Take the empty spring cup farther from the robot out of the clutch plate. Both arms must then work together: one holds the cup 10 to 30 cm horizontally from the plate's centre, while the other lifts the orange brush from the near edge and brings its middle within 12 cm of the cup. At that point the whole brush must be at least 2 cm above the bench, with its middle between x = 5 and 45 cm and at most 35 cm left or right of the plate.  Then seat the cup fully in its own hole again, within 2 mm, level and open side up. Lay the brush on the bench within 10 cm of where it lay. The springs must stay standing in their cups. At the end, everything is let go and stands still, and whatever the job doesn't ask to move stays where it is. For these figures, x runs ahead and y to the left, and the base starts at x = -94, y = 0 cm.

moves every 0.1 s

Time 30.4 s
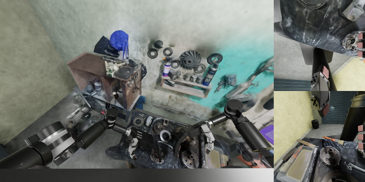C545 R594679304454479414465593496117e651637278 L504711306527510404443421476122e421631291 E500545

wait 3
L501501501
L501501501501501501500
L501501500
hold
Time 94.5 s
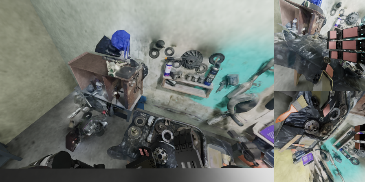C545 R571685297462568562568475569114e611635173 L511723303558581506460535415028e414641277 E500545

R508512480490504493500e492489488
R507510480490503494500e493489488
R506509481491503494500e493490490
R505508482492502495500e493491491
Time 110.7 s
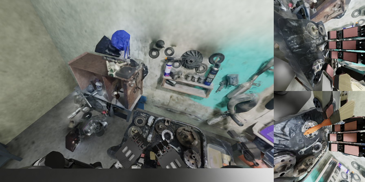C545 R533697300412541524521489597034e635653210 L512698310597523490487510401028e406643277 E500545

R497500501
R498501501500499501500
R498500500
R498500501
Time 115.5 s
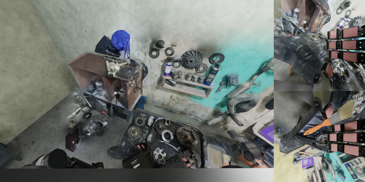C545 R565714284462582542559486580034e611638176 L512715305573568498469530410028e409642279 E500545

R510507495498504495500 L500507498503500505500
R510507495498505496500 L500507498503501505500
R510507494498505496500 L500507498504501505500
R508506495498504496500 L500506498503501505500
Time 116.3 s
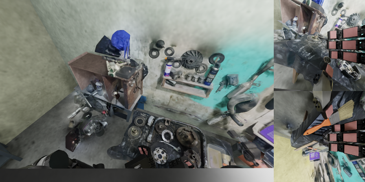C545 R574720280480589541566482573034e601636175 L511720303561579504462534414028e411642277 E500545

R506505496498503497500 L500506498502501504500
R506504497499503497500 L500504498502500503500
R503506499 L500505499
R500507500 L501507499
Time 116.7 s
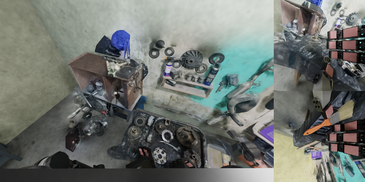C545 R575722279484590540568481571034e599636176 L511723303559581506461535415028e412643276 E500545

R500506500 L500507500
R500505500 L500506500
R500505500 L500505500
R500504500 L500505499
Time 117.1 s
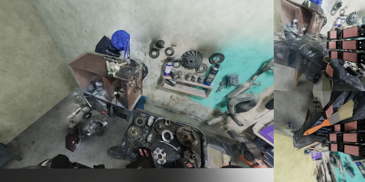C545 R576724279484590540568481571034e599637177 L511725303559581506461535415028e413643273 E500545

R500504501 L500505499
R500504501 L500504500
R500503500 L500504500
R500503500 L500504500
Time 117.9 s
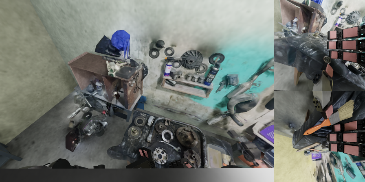C545 R576726279484590540568481571034e599638178 L511728303559581506461535415028e415645270 E500545

R499503501 L500502500e496503496
R500502501 L499503501
R500502500 L500503500
L500502499
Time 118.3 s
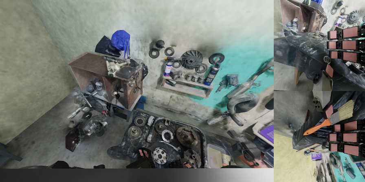C545 R575727279484590540568481571034e598639179 L511729303559581506461535415028e414646268 E500545

R500502500 L500502500
R500503500 L500503500
R500502500 L500503500
R500502501 L500502500
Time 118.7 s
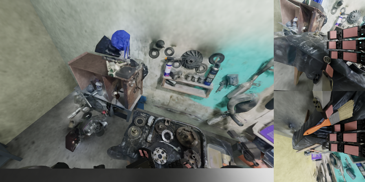C545 R575728279484590540568481571034e598639180 L511730303559581506461535415028e415646266 E500545

hold
hold
hold
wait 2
R500500499500500500526 L501501500500500500517
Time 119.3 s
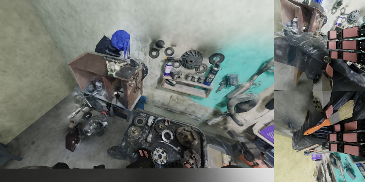C545 R575728279484590540568480571043e598639180 L511730303559581506461535415034e415646266 E500545

R499500499500500500526 L501502501500500500517
R499499499500500500507
R500498499
R500498499
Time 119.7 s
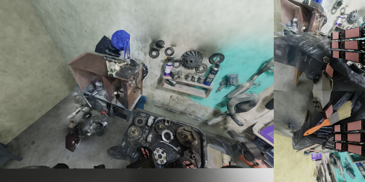C545 R575727279484590540568480571059e598639179 L511730303559581506461535415044e416646266 E500545

hold
hold
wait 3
R499495500 L499499498
R499489499 L498498496
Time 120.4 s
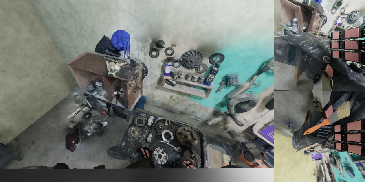C545 R575725279484590540568480571059e598638178 L511730302559581506461535415044e415646266 E500545

R500493499 L499499498
R500493500 L499495500
R500488500 L498490500
R501487500 L498489501
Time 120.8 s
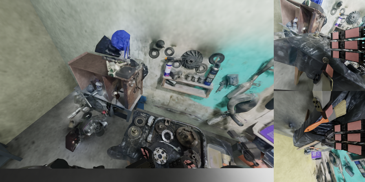C545 R575721279484590540568480571059e598636175 L511727302559581506461535415044e413645270 E500545

R501487500 L499489501
R500487500 L499489500
R500490500 L499492500
R501492500 L497492503
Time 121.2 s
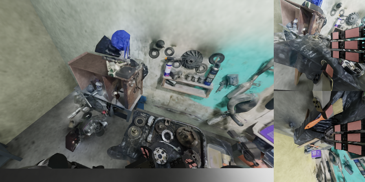C545 R575716279484590540568480571059e599633173 L510722301559581506460535415044e409643275 E500545

R502491500 L495489505501498500500
R502490499 L494489507501497500500
R501490499 L494489506501498500500
R501490500 L494489506501498500500
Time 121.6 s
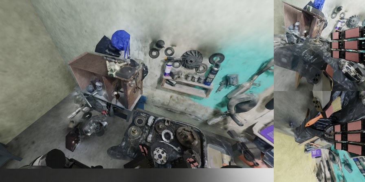C545 R575712279484590540568480571059e599631170 L508718303558581509463536415044e406642279 E500545

R502490500 L494489505501497500500
R501493500 L496493504
R501493500 L497493504501499500500
R502491500 L495489505501498500500
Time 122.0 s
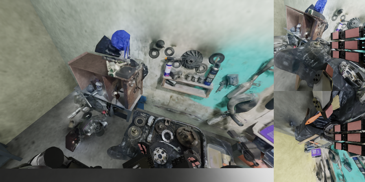C545 R576707279484590540568480571059e599629168 L506713305558581513466538414044e403641281 E500545

R502490499 L494489505501497500500
R501490499 L495489506501497500500
R501490500 L495489505501498500500
R502490500 L494489505501498500500
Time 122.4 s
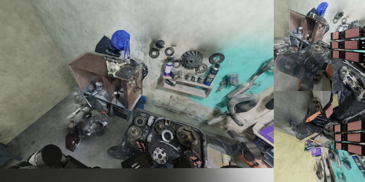C545 R577702279484590540568480571059e600626166 L504708307557581516469539413044e400641283 E500545

R501494500 L496493504
R501494500 L496493504501498500500
R501490500 L495490505502497500500
R501490500 L495489505
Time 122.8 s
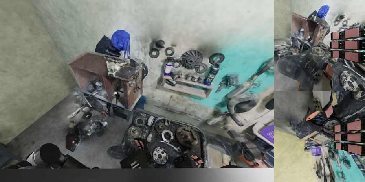C545 R577698279484590540568480571059e600624164 L502704309556580519472541413044e398640284 E500545

R502490500 L495489506501498500500
R502490499 L494489506502497500500
R501490499 L494489505501497500500
R501494500 L496493504
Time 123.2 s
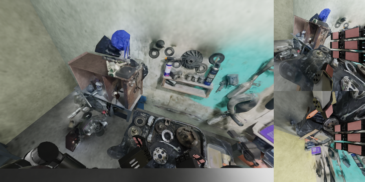C545 R578694279484590540568480571059e600622162 L499699311555580522475542413044e396639286 E500545

L499498502
hold
hold
hold
R500500500499500500540 L495498498503499500540
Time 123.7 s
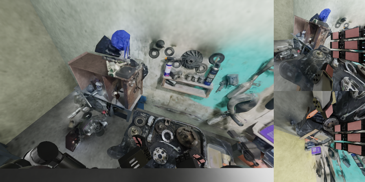C545 R578694279484590540568481571074e600622162 L499698311555580524475543413059e395639286 E500545

R500500500499500500540 L489496496505497501540
R500500500500500500513 L488497494505496501528
L489497494505497500518
L489497494505497500505
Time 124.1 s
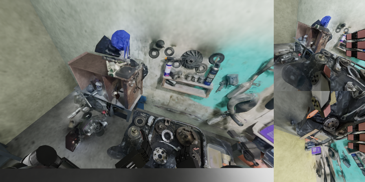C545 R578694279484590540568481571102e600622162 L494696309553578533479550416102e394642282 E500545

L492498497503497500500
L492499496503498500500
L489497495505497501500
L489497495504497501500
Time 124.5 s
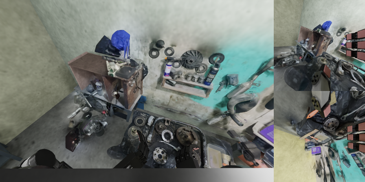C545 R578694279484590540568481571102e600622162 L489695308551576541483555418102e393644279 E500545

L489497495504497500500
L488496494505496500500
L493498496503498500500
L493499496503498500500
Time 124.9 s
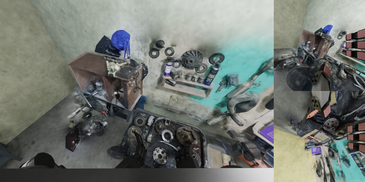C545 R578694279484590540568481571102e600622162 L485693306549573547486560421102e393646275 E500545

L489496495505496501500
L489497494505497501500
L488497495505497500500
L488496495505496500500
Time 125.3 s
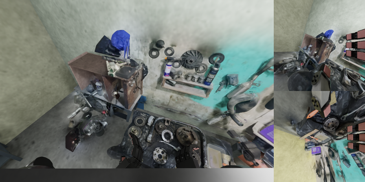C545 R578694279484590540568481571102e600622162 L480691304545569556490566426102e392648272 E500545

L493498496503498500500
L493499496503498501500
L489497496505497501500
L489496495505497500500
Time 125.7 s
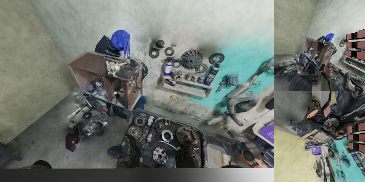C545 R578694279484590540568481571102e600622162 L476690302543566561492570429102e392649269 E500545

L489496494505496500500
L488497494505497500500
L493498496503498501500
L493498497503498501500
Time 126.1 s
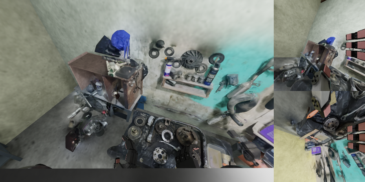C545 R578694279484590540568481571102e600622162 L472688300539562568494575434102e392650266 E500545

L490497496505497500500
L489497495505497500500
L491497495504497500500
L492498496504497501500
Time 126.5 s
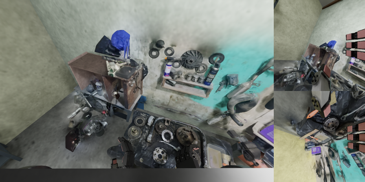C545 R578694279484590540568481571102e600622162 L467686298535557575498580440102e393652262 E500545

L493498496503498500500
L494498497502499500500
L494498498503498501500
L494498498503498500500
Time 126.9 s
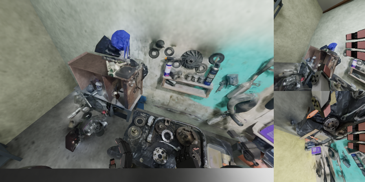C545 R578694279484590540568481571102e600622162 L464685297533554578499582443102e393652260 E500545

L495499497502499500500
L496499497502499500500
L496499498502499500500
L496499498502499500500
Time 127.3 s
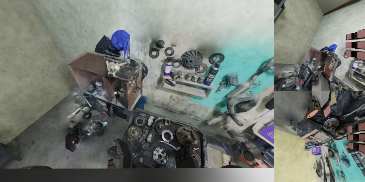C545 R578694279484590540568481571102e600622162 L462684296531551580500584446102e393653259 E500545

L497499498
L497499499501499500500
L497499499502498500500
L498500499
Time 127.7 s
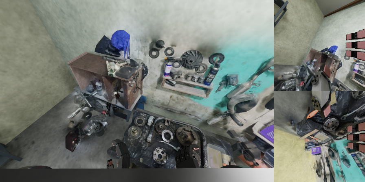C545 R578694279484590540568481571102e600622162 L461684296530549582501586448102e393653258 E500545

L498500499
L497499499501500501500
L498500499
L498500499501499500500
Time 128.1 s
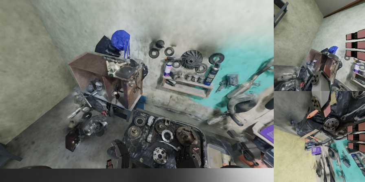C545 R578694279484590540568481571102e600622162 L460683295529548583500586449102e393653258 E500545

L498499499
L498500499
L498500499501499500500
L498499499
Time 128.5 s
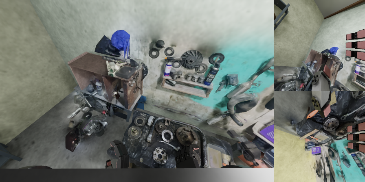C545 R578694279484590540568481571102e600622162 L459683295528547583501587450102e393653257 E500545

L498499499
L498500499501499500500
L498500499
hold
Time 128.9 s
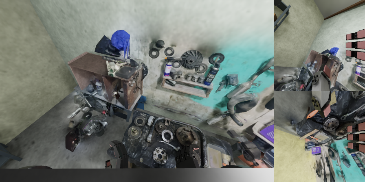C545 R578694279484590540568481571102e600622162 L458683294527547584501587451102e393653256 E500545

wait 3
Re500501500
R499500502501500501500e500502501
R498499505502500502500e501504502
R497499507503500502500e502505504
R495498509504499503500e502506504
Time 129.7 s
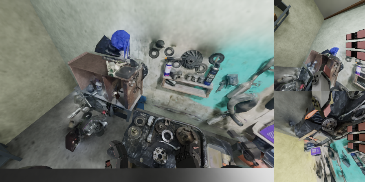C545 R576693281481588543568481571102e600623163 L458683294527547584501587451102e393653256 E500545

R495497512505499504500e503507505
R494497514506499504500e504509507
R492496515506498505500e504510508
R491494517507498506500e505511508
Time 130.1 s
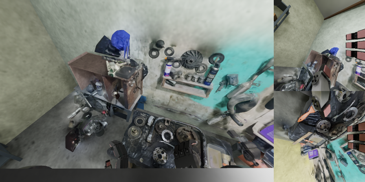C545 R573691287473582550568480570102e602627166 L458683294527547584501587451102e393653256 E500545

R490493518508497506500e506512510
R488493519509496507500e506513511
R487492520509496507500e506513512
R485490521509495508500e506514513
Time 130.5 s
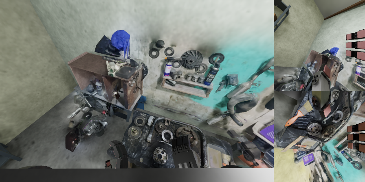C545 R567688296460570559567479571102e604632171 L458683294527547584501587451102e393653256 E500545

R483489521510494509500e507514514
R482488521510493508500e508515515
R480487521510491509500e508515516
R479486519510490510500e509515517
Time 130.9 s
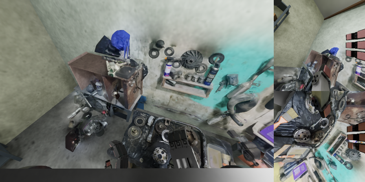C545 R558682305442553562561477576102e608639178 L458683294527547584501587451102e393653256 E500545

R478486517509490509500e509515518
R475486516509488509500e509515520
R474486514509486509500e509514521
R474486511508485509500e509514521
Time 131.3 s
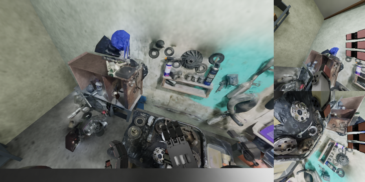C545 R546675311423534554548476584102e612645187 L458683294527547584501587451102e393653256 E500545

R474487508507484508500e509513522
R473489505507483507500e510513523
R474491502506483507500e510513525
R475493499504482506500e510511524
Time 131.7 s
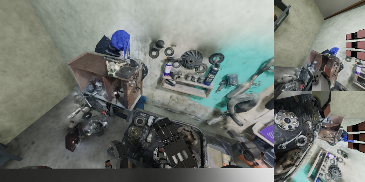C545 R533670312407519532527473593102e616650197 L458683294527547584501587451102e393653256 E500545

R476496495503480505500e510510525
R478499493503480504500e510510526
R481502491501480502500e510509526
R484505489499479501500e510508526
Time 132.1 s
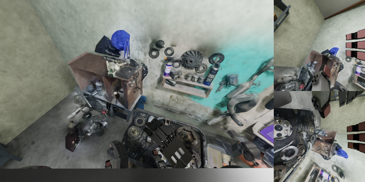C545 R523670307401513500497473596102e620654208 L458683294527547584501587451102e393653256 E500545

R487508488499479500500e510507527
R491511487498479499500e509506527
R495513486496480497500e510505526
R500515487495481496500e510504525
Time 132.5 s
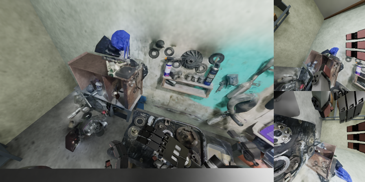C545 R520675300407513467464479591102e624656219 L458683294527547584501587451102e393653256 E500545

R504517486494481495500e509503526
R507519488493482494500e510502526
R511519489492483493500e509501525
R515519491492484492500e509500524
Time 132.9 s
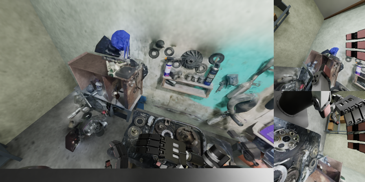C545 R523684293422515439438495579102e628657230 L458683294527547584501587451102e393653256 E500545

R518519493492486491500e509499523
R521518494491487490500e509499522
R523517495490488490500e508498521
R524515497490490490500e508498521
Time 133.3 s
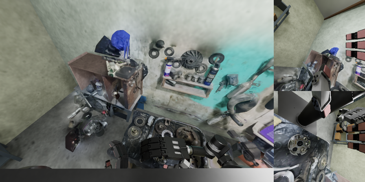C545 R533691290438514423425518563102e632656240 L458683294527547584501587451102e393653256 E500545

R525513499490491489500e508497520
R526512500490492489500e507497519
R526510501491493490500e506497518
R525508502491494490500e506496517
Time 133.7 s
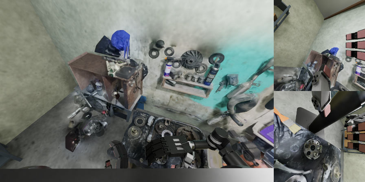C545 R543696289449510414422537550102e635655247 L458683294527547584501587451102e393653256 E500545

R524507503491495490500e506496516
R523506503491496490500e505496514
R521504504492497491500e505496512
R519502504494498493500e505497511
